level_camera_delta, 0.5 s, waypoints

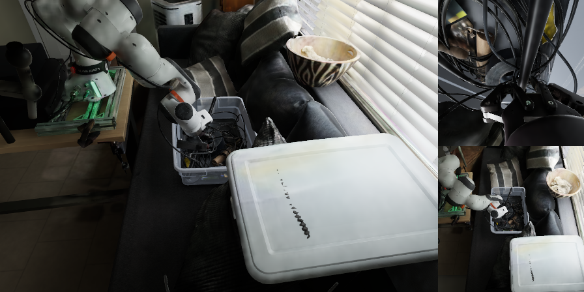R -92 859 1037, 11 84 53, -98 0 21, 44. Camera 624, 0 66 75, 100 0 0

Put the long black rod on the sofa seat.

R500500499500500500456
